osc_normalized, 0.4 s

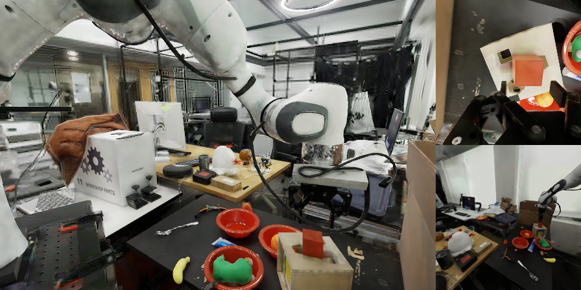R 652 -305 216, 1 0 -100, -53 85 0, 68. Camera 164 -550 536, 58 79 -22, 80 -59 -2

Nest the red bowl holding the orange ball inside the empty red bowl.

[-0.001, 0.001, -0.008, 0.000, 0.000, 0.000, -0.53]
